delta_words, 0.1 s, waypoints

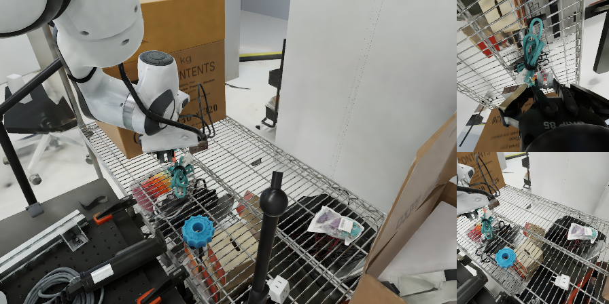R -193 533 688, -12 96 26, -95 -4 -31, 40. Camera 626, 0 61 80, 100 0 0

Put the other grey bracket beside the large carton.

R left 65 down 20 away 21 ccw 16 tipright 2 close 40
